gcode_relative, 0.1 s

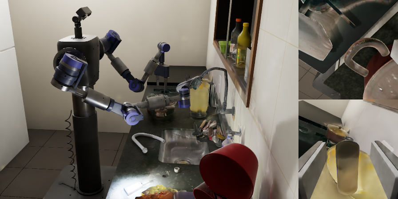R 637 197 268, 18 98 -7, 88 -13 46, 43. L 417 471 138, 2 1 -100, 67 -74 0, 90. Camera 557 -1774 842, -10 93 -34, 99 10 0

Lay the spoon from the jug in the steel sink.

T1 G91 G1 X0.0 Y0.0 Z0.0 A0.0 B0.0 C0.0 S35.4
